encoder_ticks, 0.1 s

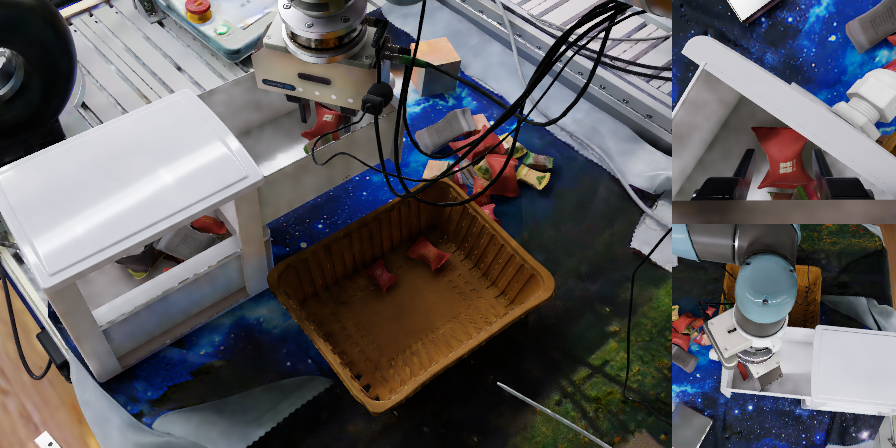R joints -7 -78 90 -106 -96 53, 597 10 131, 6 -12 -99, -87 -50 0, 48. Camera 123 411 724, 46 -40 -79, -65 -76 1
1970,1162,3076,837,951,2654,48

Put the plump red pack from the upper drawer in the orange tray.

1970,1162,3083,830,951,2651,49
